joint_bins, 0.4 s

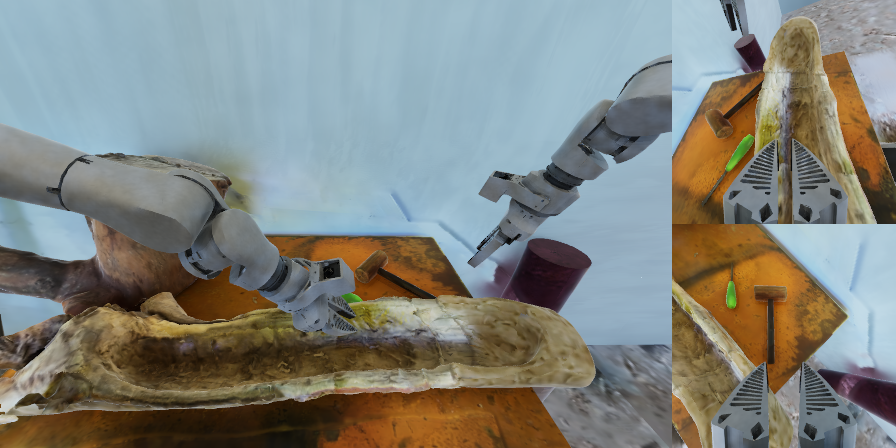R joints 83 -69 -156 -110 69 -53 31, 380 -343 206, 30 17 -94, 74 -66 12, 59. L joints -50 59 134 -148 -71 35 6, 236 -11 132, 27 -53 -80, -96 -6 -28, 23. Base. Camera -117 24 581, 87 -1 -50, -1 -100 1

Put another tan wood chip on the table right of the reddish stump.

128 128 128 128 128 128 128 128 149 119 126 134 129 122 145 50 128 128 128
